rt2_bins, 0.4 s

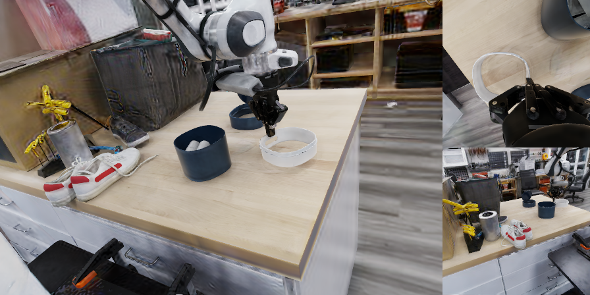R 633 -110 66, -2 0 -100, 45 89 -1, 2. Camera -24 -415 431, 72 52 -47, 48 -85 -21

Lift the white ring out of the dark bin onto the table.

0 128 128 119 128 128 128 254
